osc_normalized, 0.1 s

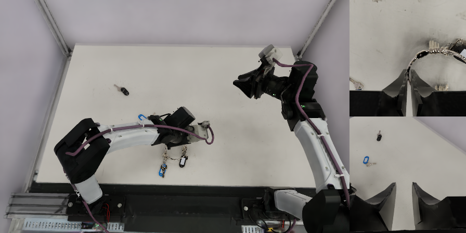R 343 -171 305, 62 76 -19, 77 -63 -1, 20. L 246 30 47, 31 -31 -90, -95 -18 -26, 4. Camera -171 21 956, 50 1 -87, 2 -100 0

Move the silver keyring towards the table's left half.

[0.000, 0.000, 0.000, 0.000, 0.000, 0.000, 0.58, 0.035, -0.038, -0.023, 0.000, 0.000, 0.000, 1.00]
